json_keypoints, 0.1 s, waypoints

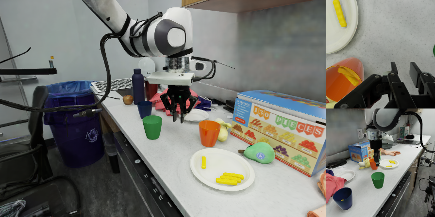R 587 24 100, 0 -3 -100, -34 94 -3, 25. Camera 178 -342 357, 63 69 -37, 73 -68 -1
{"arm": {"points": [587.3, 27.0, 219.7, 594.4, 2.3, 100.3, 579.1, 45.0, 99.2]}}

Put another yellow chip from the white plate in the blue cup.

{"arm": {"points": [574.2, -19.2, 219.7, 582.5, -40.4, 99.8, 566.1, 1.7, 99.7]}}
